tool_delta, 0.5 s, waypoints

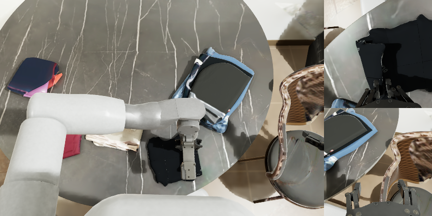R 478 692 208, -25 60 76, 95 1 30, 72. L 95 827 177, 10 99 -14, -99 11 2, 14. Camera 880, 0 93 38, 100 0 0

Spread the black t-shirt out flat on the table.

L500498500500500499515
